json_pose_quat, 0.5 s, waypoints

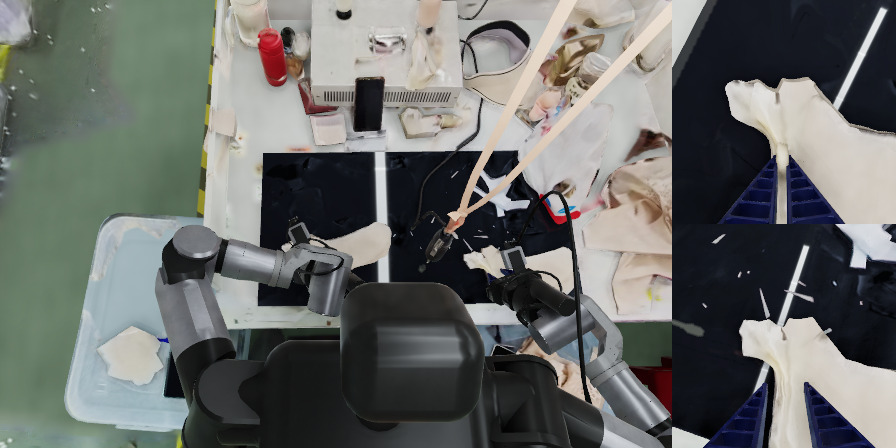R 279 -331 44, 56 19 -81, 32 -95 0, 32. L 319 119 22, 40 21 -89, 47 -88 0, 9. Camera 44 53 1224, 29 0 -96, -1 -100 0
{"right": {"position": [0.279, -0.331, 0.044], "rotation": [0.050, -0.939, -0.155, -0.304], "gripper": 0.032}, "left": {"position": [0.319, 0.119, 0.022], "rotation": [0.056, -0.945, -0.234, -0.224], "gripper": 0.009}}

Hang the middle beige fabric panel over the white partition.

{"right": {"position": [0.279, -0.331, 0.043]}, "left": {"position": [0.321, 0.117, 0.089], "rotation": [0.024, -0.956, -0.182, -0.228], "gripper": 0.000}}
